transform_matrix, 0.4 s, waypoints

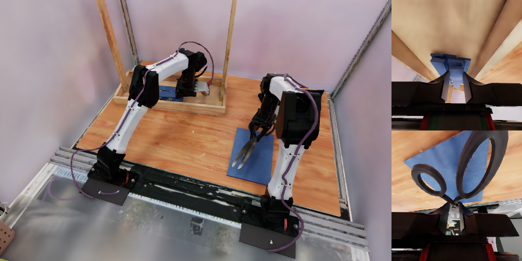R 293 -210 79, -15 4 -99, -32 -95 1, 25. L 479 189 59, 16 16 -97, -97 -14 -18, 36. Camera -325 -133 810, 61 18 -77, 28 -96 0
right matrix: 0.937 -0.317 -0.145 0.293 -0.314 -0.948 0.041 -0.210 -0.151 0.007 -0.989 0.079; gripper: 0.025
left matrix: 0.164 -0.974 0.159 0.479 -0.977 -0.139 0.160 0.189 -0.134 -0.181 -0.974 0.059; gripper: 0.036

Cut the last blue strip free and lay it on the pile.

right gripper: 0.000
left matrix: 0.167 -0.972 0.165 0.480 -0.975 -0.139 0.171 0.191 -0.143 -0.190 -0.971 0.062; gripper: 0.020
